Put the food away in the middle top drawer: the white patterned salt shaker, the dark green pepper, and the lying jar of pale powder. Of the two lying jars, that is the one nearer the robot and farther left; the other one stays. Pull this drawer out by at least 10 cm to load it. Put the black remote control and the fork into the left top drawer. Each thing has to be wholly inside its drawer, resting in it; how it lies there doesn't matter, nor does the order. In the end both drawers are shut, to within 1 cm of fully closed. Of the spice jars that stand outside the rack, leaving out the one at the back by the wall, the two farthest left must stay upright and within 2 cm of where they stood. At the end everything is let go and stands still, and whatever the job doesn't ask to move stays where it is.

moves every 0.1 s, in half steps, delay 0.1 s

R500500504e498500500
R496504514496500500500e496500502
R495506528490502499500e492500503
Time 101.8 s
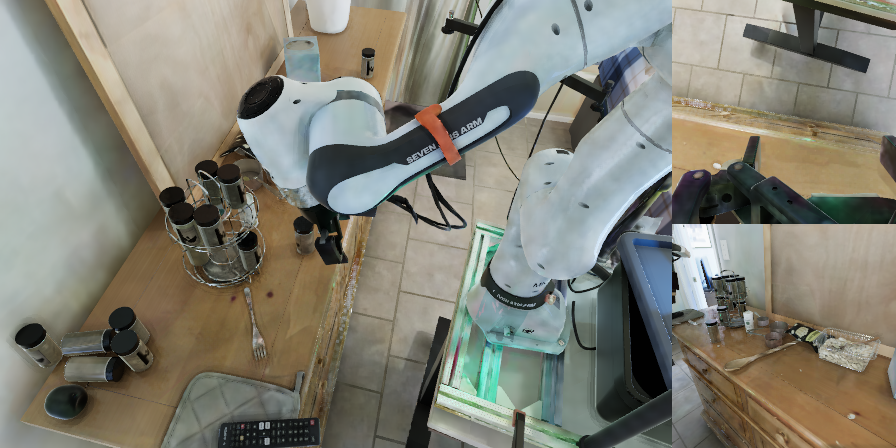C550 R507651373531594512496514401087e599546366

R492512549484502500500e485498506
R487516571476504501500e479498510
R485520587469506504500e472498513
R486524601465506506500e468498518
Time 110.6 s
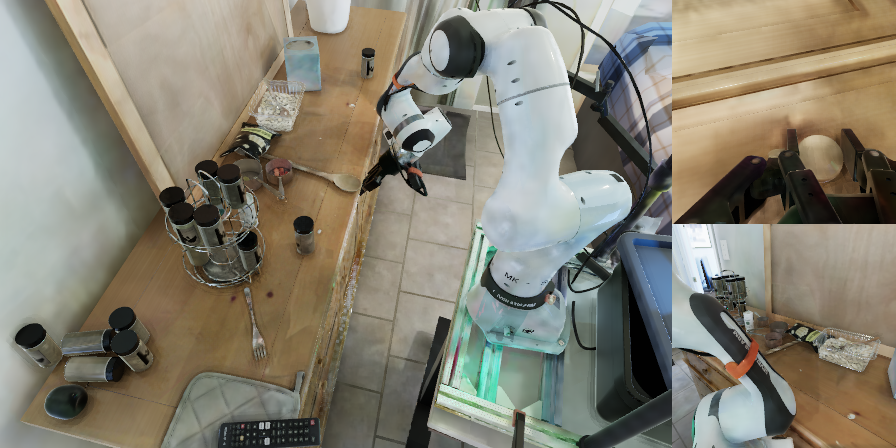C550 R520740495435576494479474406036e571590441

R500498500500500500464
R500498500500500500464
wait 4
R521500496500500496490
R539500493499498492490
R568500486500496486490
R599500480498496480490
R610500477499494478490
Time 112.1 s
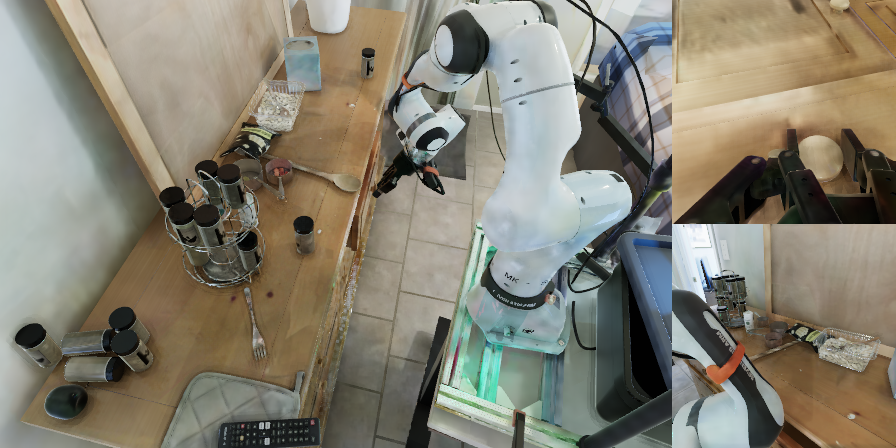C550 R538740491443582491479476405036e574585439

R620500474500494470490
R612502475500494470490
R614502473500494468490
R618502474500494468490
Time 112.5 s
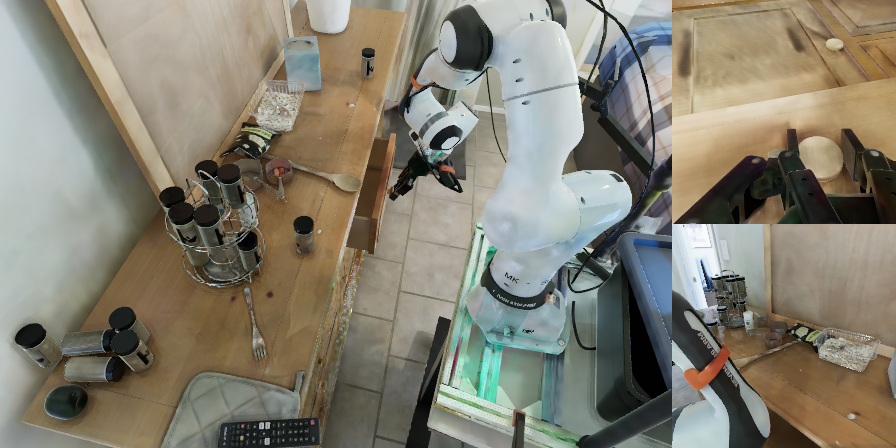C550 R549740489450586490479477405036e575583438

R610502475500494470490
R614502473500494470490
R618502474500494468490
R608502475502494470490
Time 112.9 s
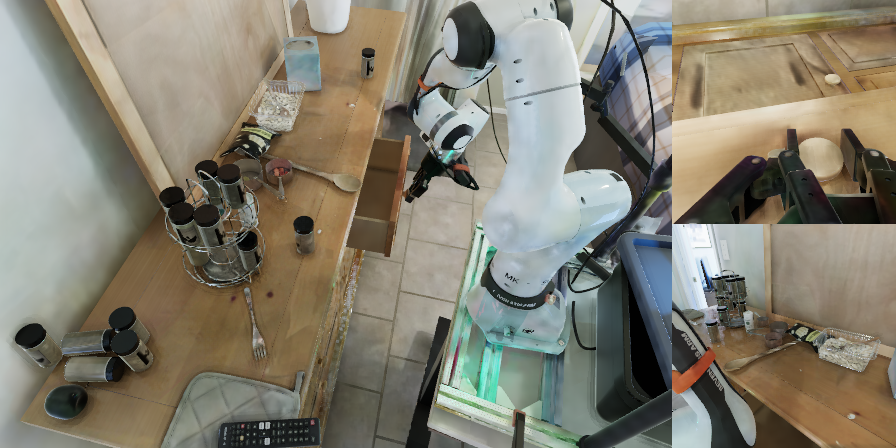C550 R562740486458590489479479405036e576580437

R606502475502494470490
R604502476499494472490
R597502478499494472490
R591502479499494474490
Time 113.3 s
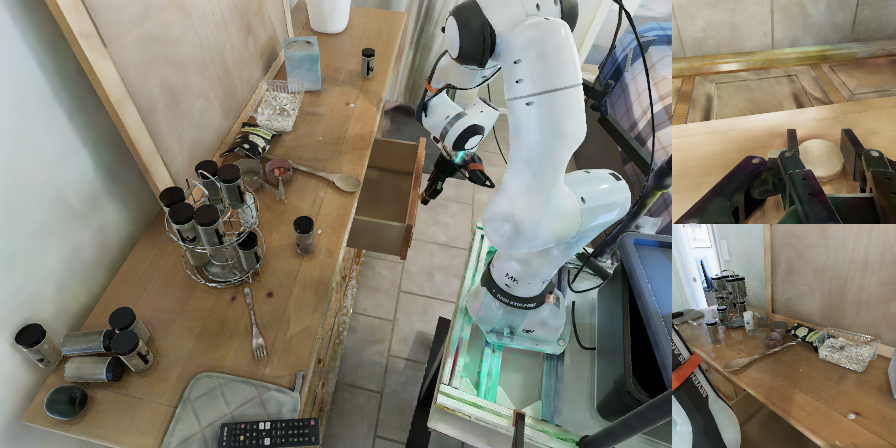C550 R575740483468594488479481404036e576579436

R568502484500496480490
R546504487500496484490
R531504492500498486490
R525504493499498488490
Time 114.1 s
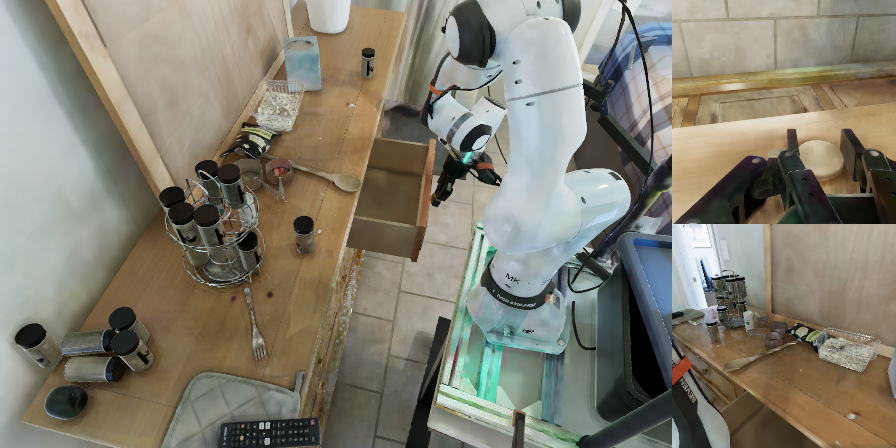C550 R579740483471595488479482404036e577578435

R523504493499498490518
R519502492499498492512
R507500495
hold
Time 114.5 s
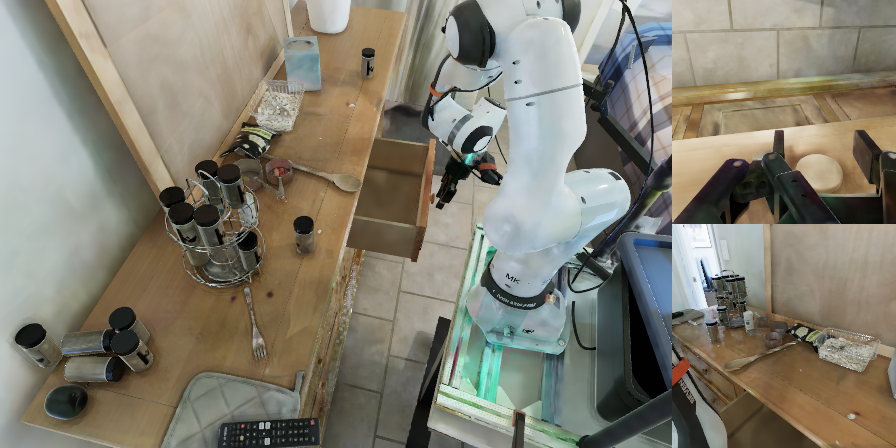C550 R583741482475596488479483404054e576578435

R496498500
R496498500
hold
hold
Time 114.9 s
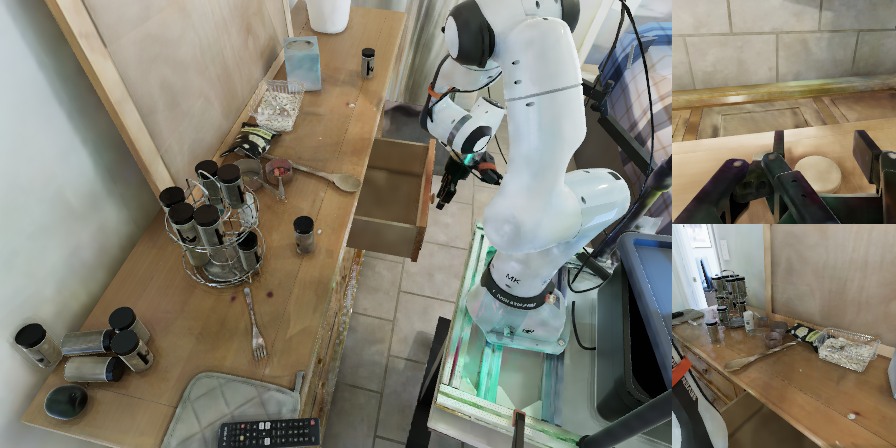C550 R583741482476596488479483404054e576577435

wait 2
R505470505500500500505
R511444507500500500505
R511414507500500500508
R502392500
R486372486502500502505
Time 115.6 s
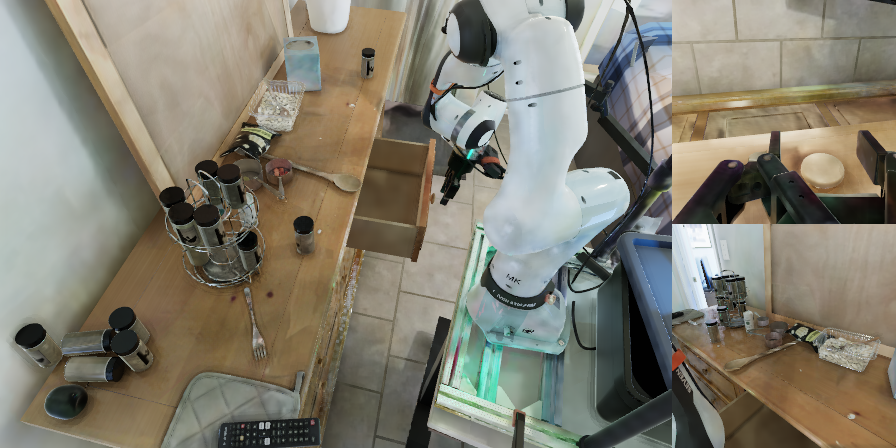C550 R586734484479597489479484404063e577573431

R471362474504500500500
R458354463504500498500
R451348456504500497500
R449346454504500497500
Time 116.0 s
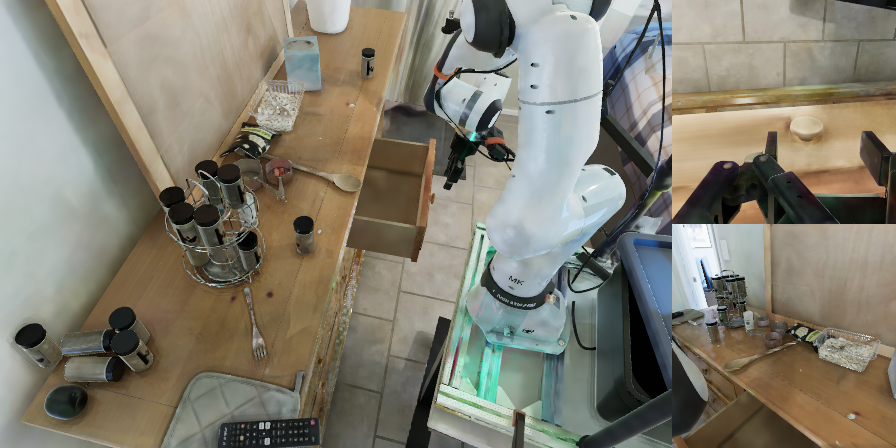C550 R584716483483598491479487403063e579562417

R451346452506500497500
R453346452506502499500
R455348452506502499500
R457348453506502501500
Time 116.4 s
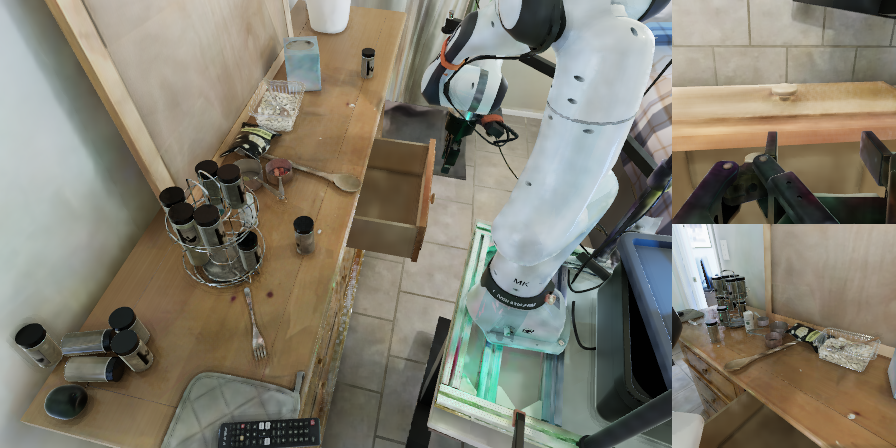C550 R577693479490599495479493402063e590550396

R461348455506502499500
R463348455506502499505
R463348457506500497505
R469350460507500495505
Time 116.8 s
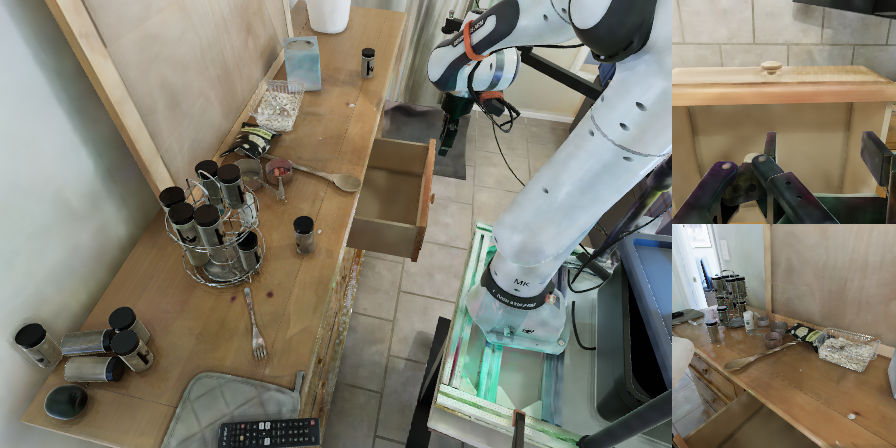C550 R570673474493600499479497402069e603547378

R474352463507500493500
R489392473505502493500
R500430484
R511466491
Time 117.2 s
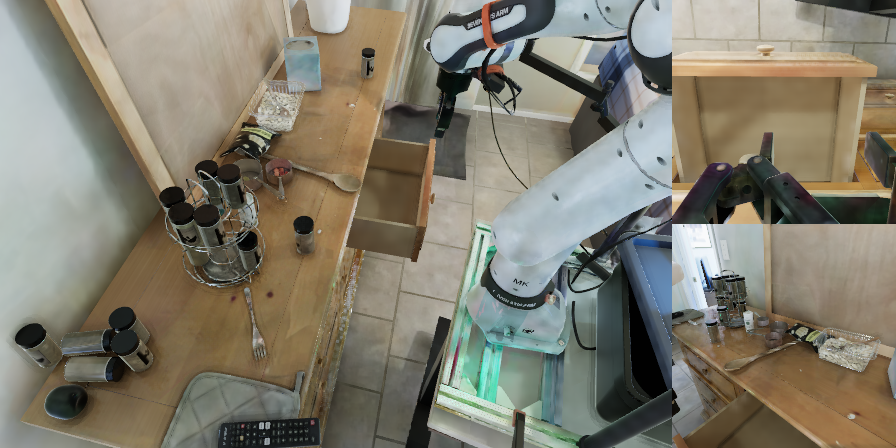C550 R566658471495600503479501402069e609548367

R515486496
R514494498
R512494497
R508494501
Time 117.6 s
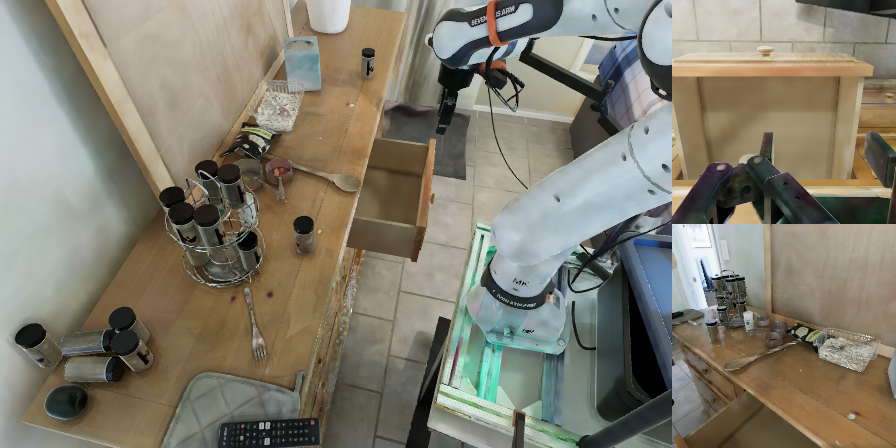C550 R567658470496600502478501402069e610548365

R504492502
R502494504
R500496504
hold
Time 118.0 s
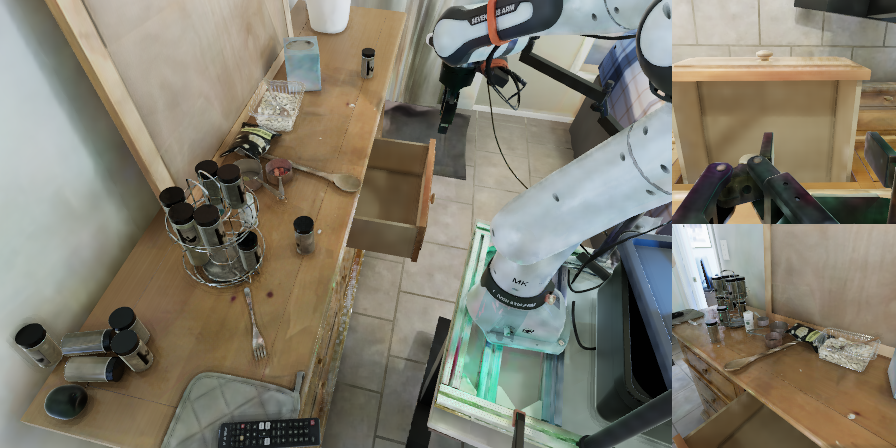C550 R568657470496600501478501402069e609548365

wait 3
R479498506498492502500e492498513
R417488516500472502500e471492539
R322478521500444504500e437488573
R203476504497414510500e397488604
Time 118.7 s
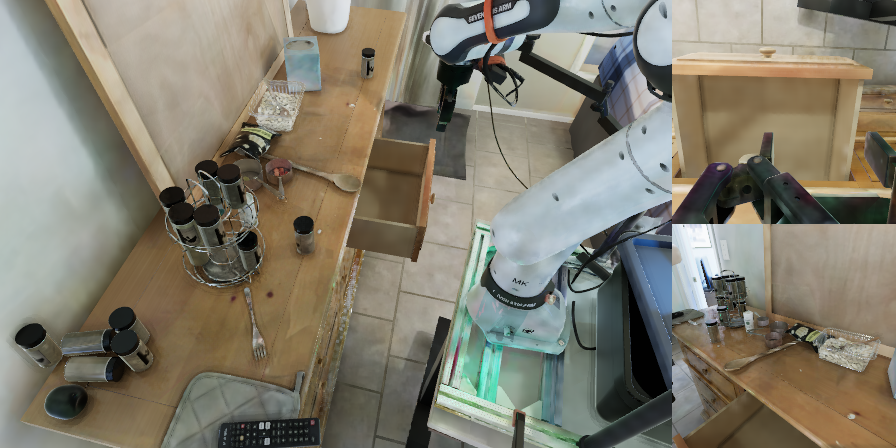C550 R556654472496600503494502400069e604547369

R246486498495430507500e406492593
R187500458491414511500e373500603
R288510468489438509500e402504575
R218512414486418514500e376514574
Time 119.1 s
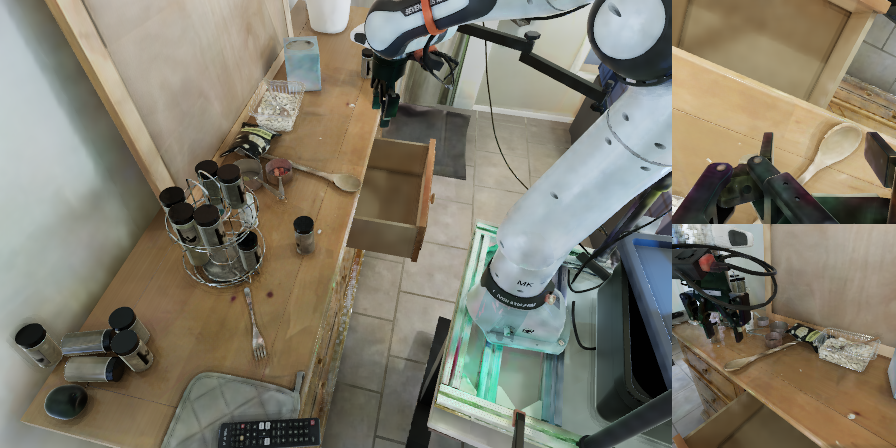C550 R518652467493600499529501404069e594546378

R299510433488440513500e407514553
R230514365484422518500e381526550
R307514396486442514500e413522536
R271518341482430518500e393530531
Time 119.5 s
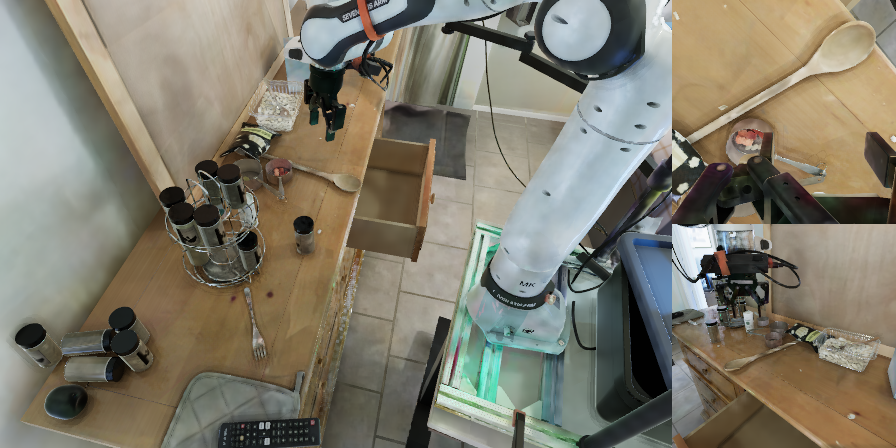C550 R480654448488599490563500422069e577549385

R280522320479430520500e391536521
R335518361484448516500e414530514
R380516395486462512500e430526510
R439510454491478507500e461516509
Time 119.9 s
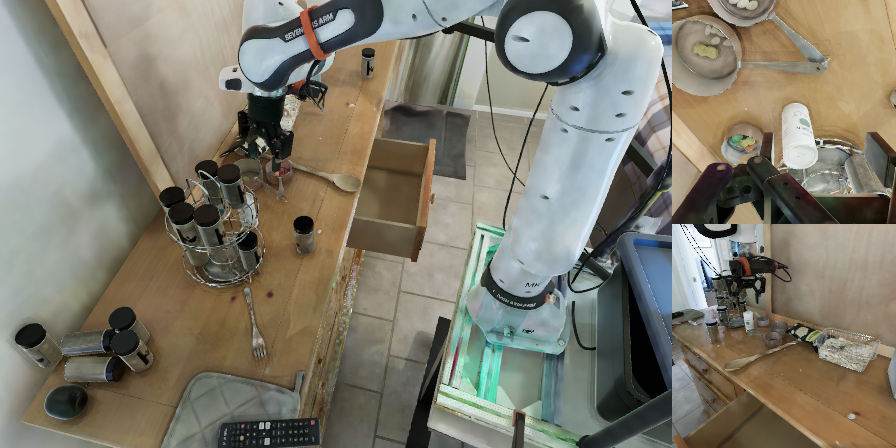C550 R456657425487597481581499442069e567552387

R469502488493488507500
R486498500493494505500
R492496499493498505500
R494498497493498505500
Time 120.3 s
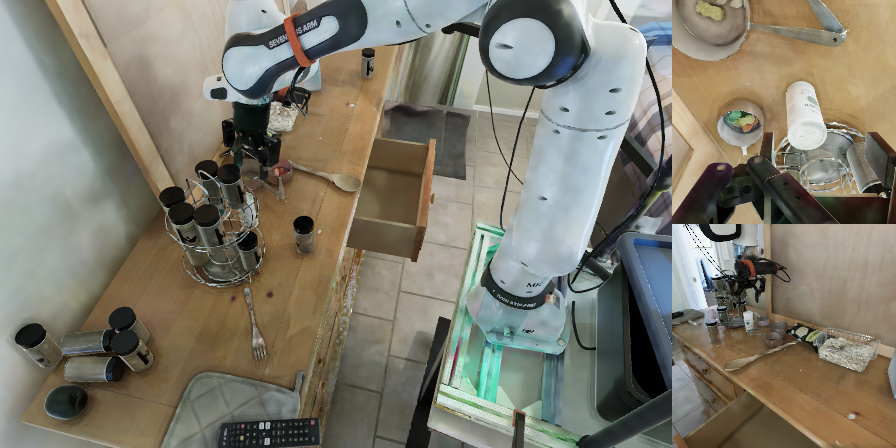C550 R454657425487597480583500445069e564553388

R495498495493500505500
R496500498
hold
hold
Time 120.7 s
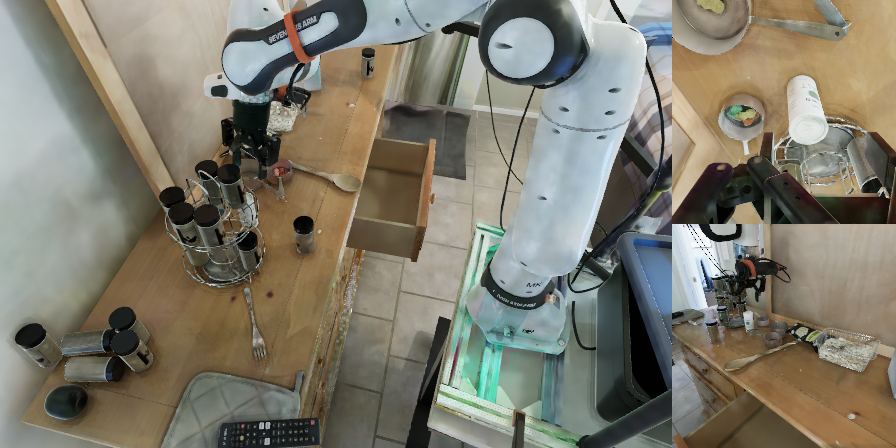C550 R454656425485596477583500445069e564553388

hold
hold
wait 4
R491522491498496502500
R482544484496492503500
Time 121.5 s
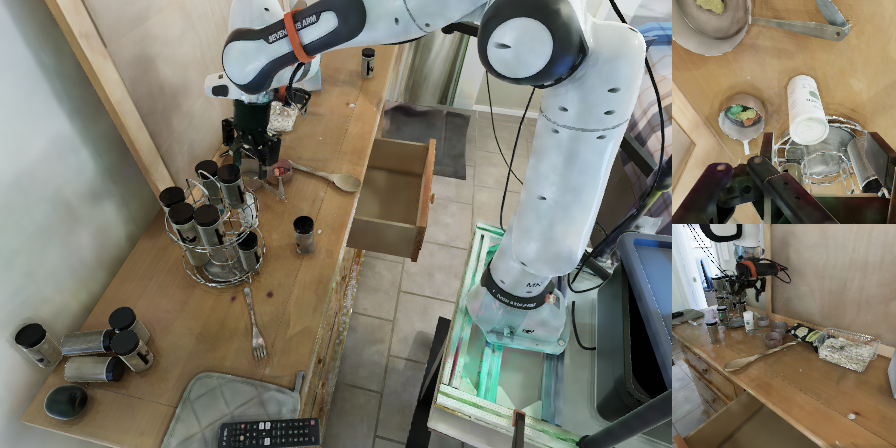C550 R454657425485596476583500445069e563554388

R476562479493490505500
R470572478493492505500
R470570482497494506500
R472564484
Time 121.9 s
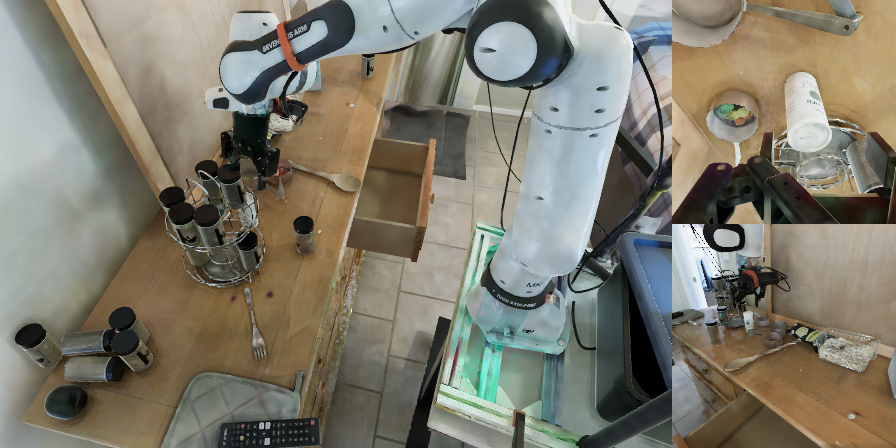C550 R452666422485595471586498449069e559556390

R474556485
R476552485
R482544484
R490538485
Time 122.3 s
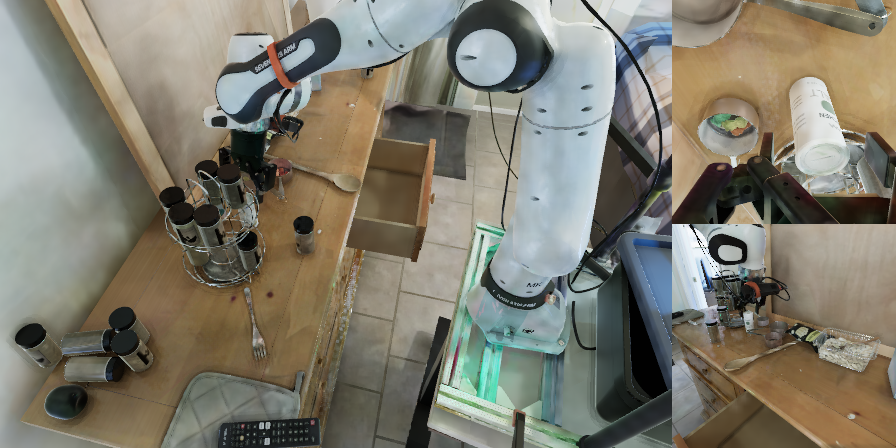C550 R449674420485594470586498450069e555558391

R496532485
R502526484
R501518488
R501510490
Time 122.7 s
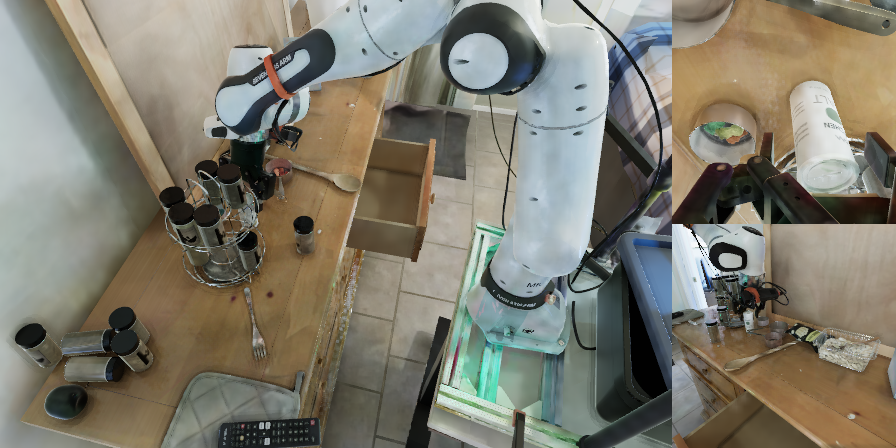C550 R449678418485594470587498450069e554560392

R499506494
R498504496
R497502496504502502460
R498502496504502502460
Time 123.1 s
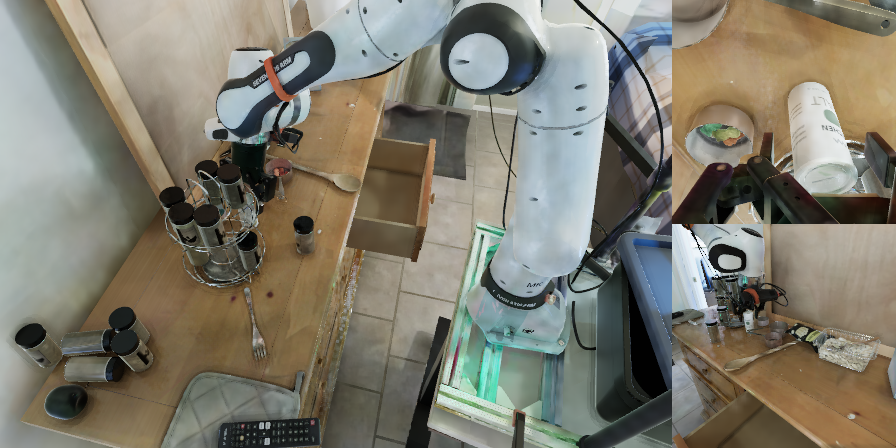C550 R449678418485594471586498450067e554560392

R499502494504502502460
R501500494502502502460
R502498496502502500460
R504496498500502500460
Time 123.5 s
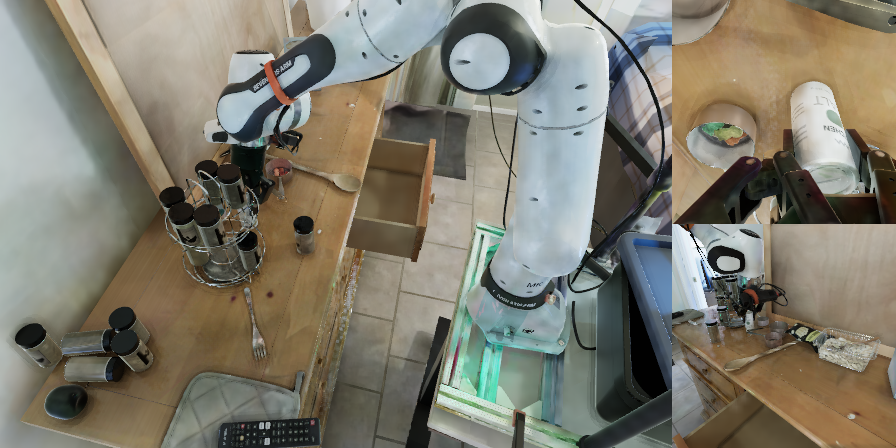C550 R449679417484595472586500450041e554559391

R504496498500502500460
R504496498500500500460
R504496498
R502496498
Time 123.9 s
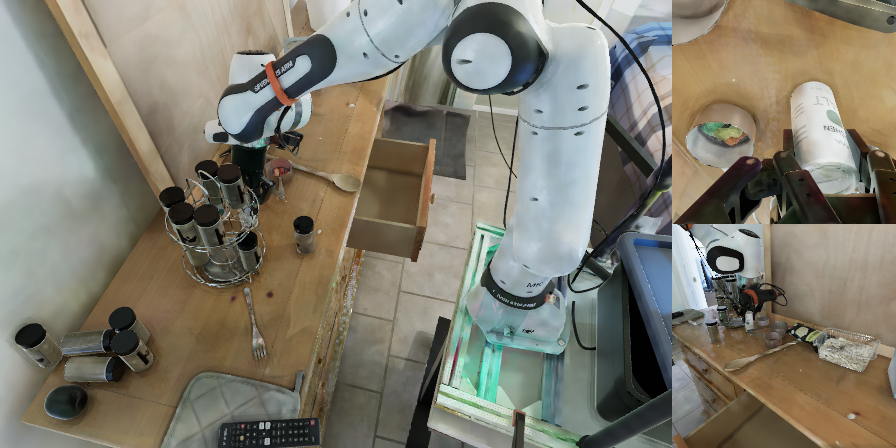C550 R449679417483595472586500450041e554559391

hold
hold
R500484504
R501474506
R505452513
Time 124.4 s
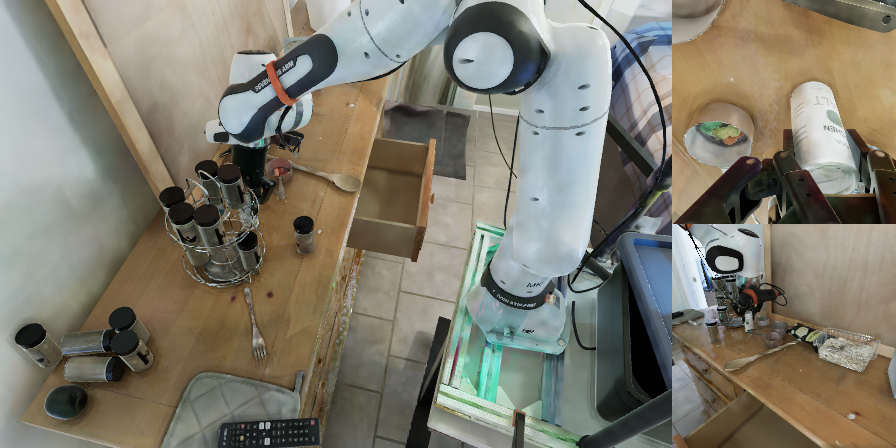C550 R449678417483595472586501449041e555558391

R510436517
R515418522
R519408528
R519396528
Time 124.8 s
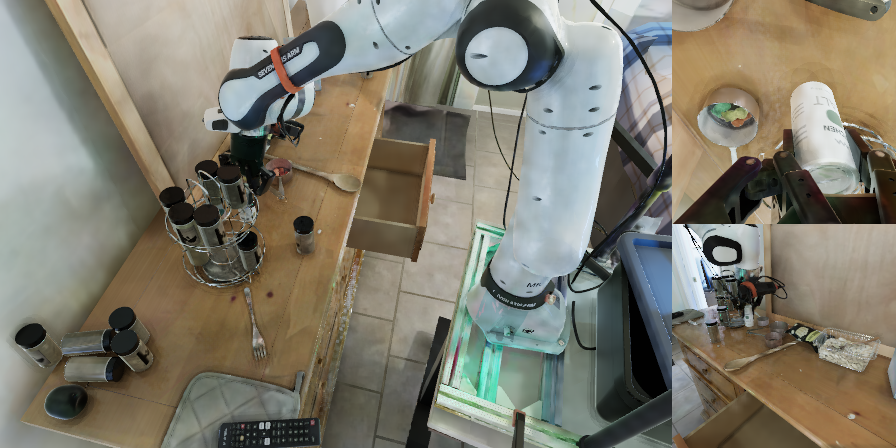C550 R449668418481594472586502449041e559556389

R517390528501498494490
R513382524501498494490
R510374519501498492490
R508368517503498492490
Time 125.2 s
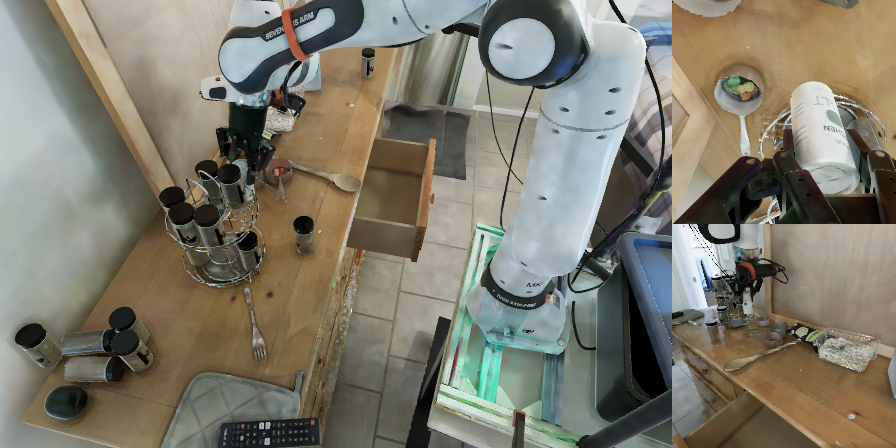C550 R450651419481594471586502449041e565553387

R508364519503498492490
R508406521503498492490
R508448521503500492490
R507486523503500492490
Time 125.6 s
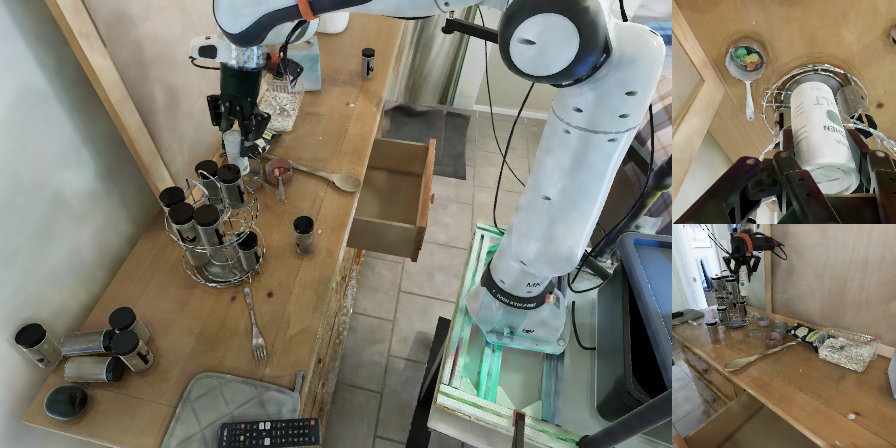C550 R451633419480594471586502449041e569551385

R507506523503498492490
R507510523503498492490
R505510523503498492490
R502508520503498494490
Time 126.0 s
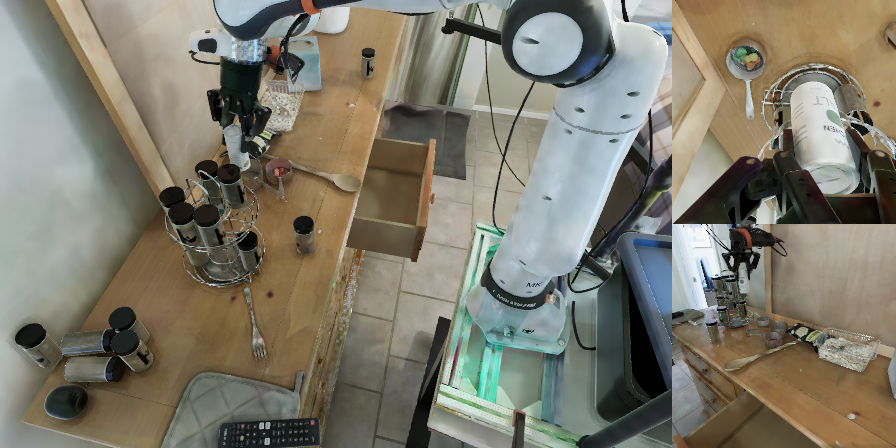C550 R452634420482594471586501449041e569551385

R496504514
R493500507
R494498503
R498496500
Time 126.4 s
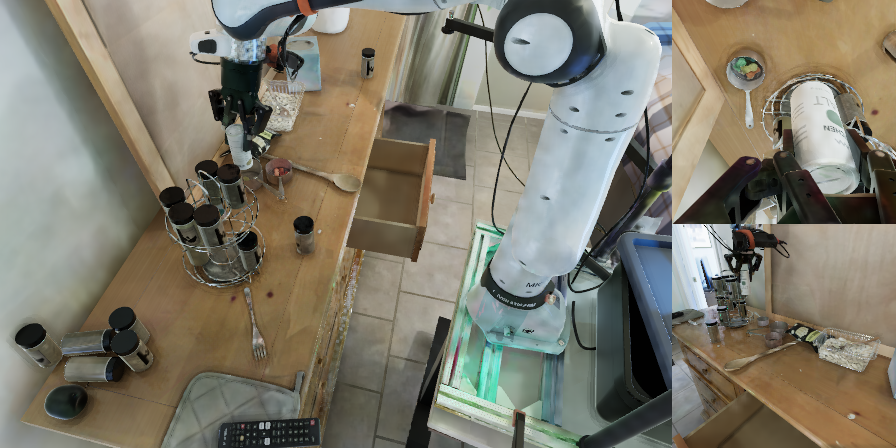C550 R451635422484595472586500450041e568552386

hold
hold
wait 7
R504502502500504500490e502498498
R508506515500510498490e504498500
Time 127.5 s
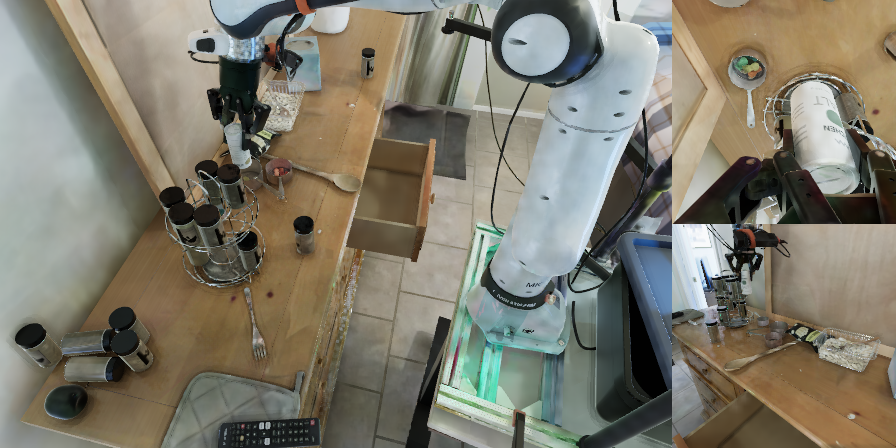C550 R451634422484595472586500449041e567552387

R516512536500520496490e505498505
R525522561503532494490e507500509
R534532587503544492490e508500513
R543540610505554493490e510500515
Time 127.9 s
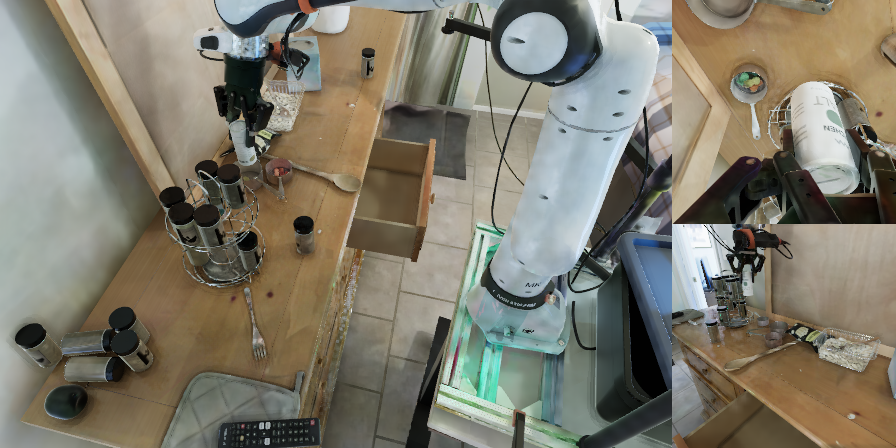C550 R455637431484595475576496436041e568552388

R551548625505564493490e512500518
R562554638505574491490e514500520
R575558648505582491490e515500522
R588562656505588491490e517500522
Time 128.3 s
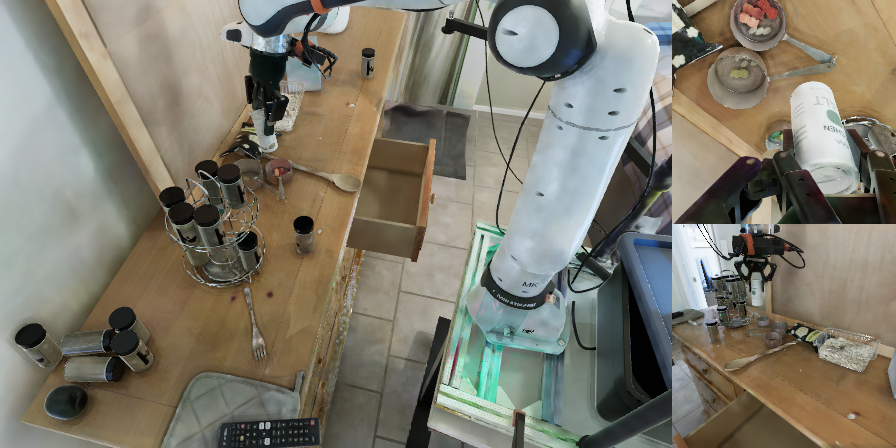C550 R464642449483597482552493415041e570552391

R602564657505594491490e519500524
R614566657505598491490e521500525
R624568654507602493490e523500525
R635566647507602495490e523500523
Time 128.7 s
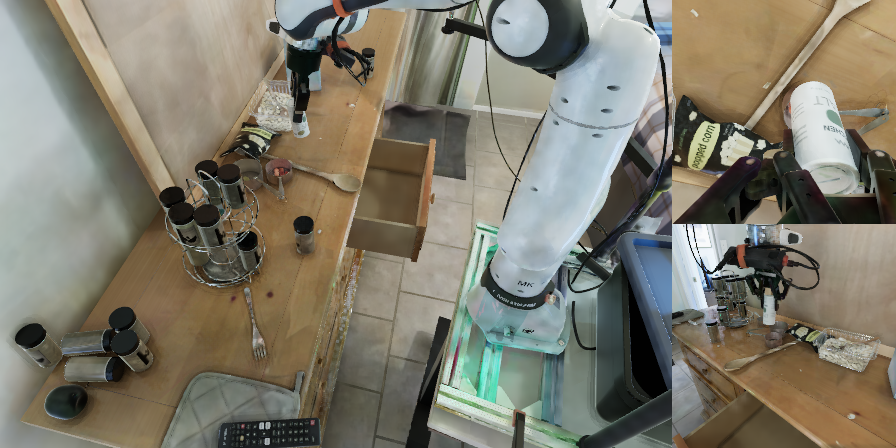C550 R485652476483598494498494400041e574552395

R643566636507604495490e525500523
R650564625506602497490e526500521
R653560615506602497490e526500521
R655558603506600499490e526502519
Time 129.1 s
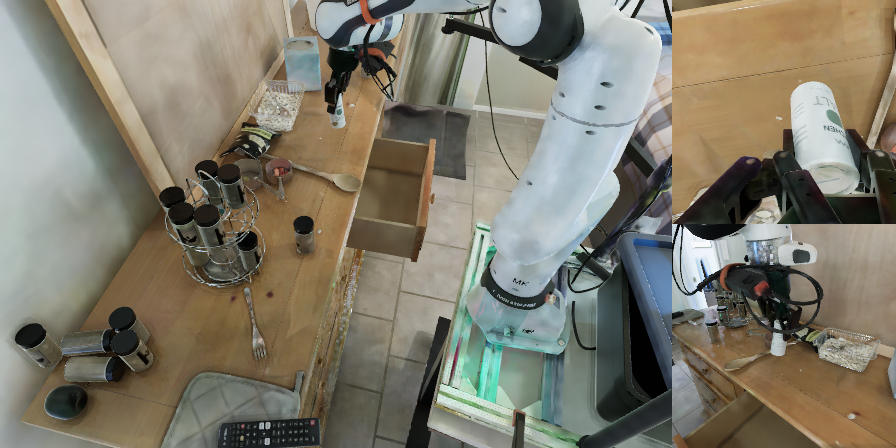C550 R506660493485599503452496412041e577552398

R654554591506596501490e526502519
R649552581508592503490e526502517
R645548568508586503490e526502515
R636544557508580503490e525502513
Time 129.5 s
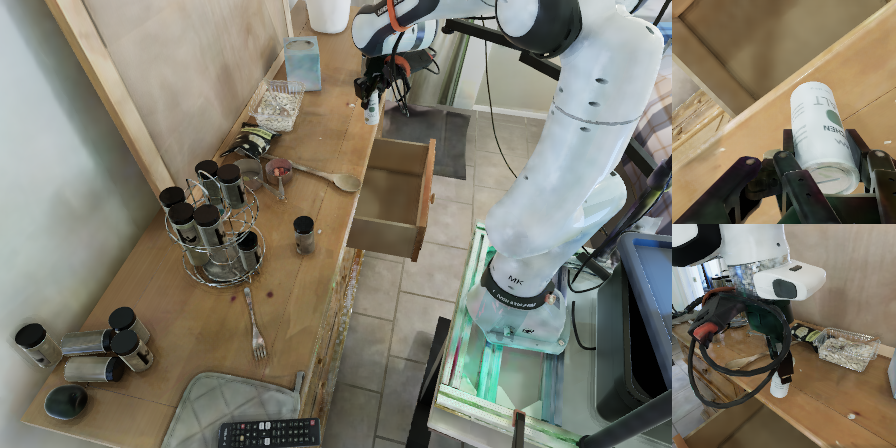C550 R533668507490599512414498449041e582552401

R623540545508572503490e523502513
R609534535507564505490e521502511
R593530527507556505490e517502508
R574526521505546505490e513502508
